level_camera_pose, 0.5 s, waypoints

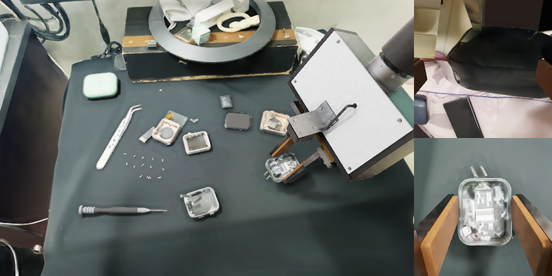R 108 390 187, -40 90 -14, -33 0 94, 34. L -434 352 33, -7 96 28, 98 1 20, 74. Camera 433, 0 87 50, 100 0 0
R527598297460590486467500594034 L391588258493596528598501520074

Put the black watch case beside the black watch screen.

R521598299460591486467500594024
